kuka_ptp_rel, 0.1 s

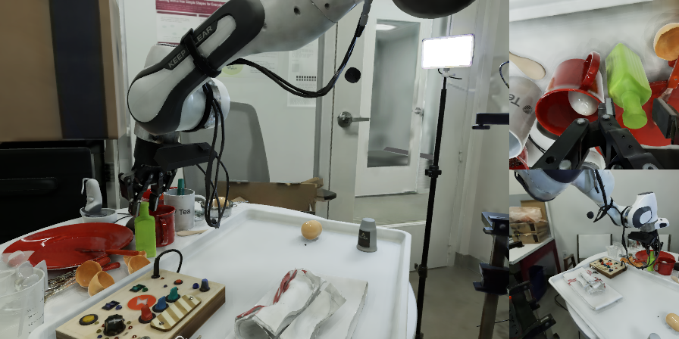R joints 4 77 -16 -50 18 144 0, 849 -72 108, 30 -5 -95, 18 98 0, 44. Camera 351 487 328, 38 -90 -18, -92 -39 1

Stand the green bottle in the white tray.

GRIP(4.0)
